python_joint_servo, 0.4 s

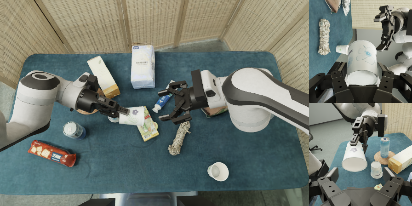R joints 82 -43 -81 -145 32 132 -147, 429 -71 284, -7 91 -42, 98 -1 -18, 85. L joints 17 14 -12 -130 -62 86 8, 410 55 255, -33 -93 -17, 0 -18 98, 57. Camera 230 -35 876, 33 -2 -94, -3 -100 2
right.servo_j([1.431, -0.743, -1.413, -2.532, 0.557, 2.305, -2.561])
right.gripper.move(0.085)
left.servo_j([0.304, 0.246, -0.213, -2.276, -1.084, 1.503, 0.144])
left.gripper.move(0.057)

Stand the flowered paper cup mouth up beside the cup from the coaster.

right.servo_j([1.419, -0.799, -1.386, -2.562, 0.471, 2.370, -2.568])
left.servo_j([0.310, 0.299, -0.226, -2.248, -1.144, 1.457, 0.180])
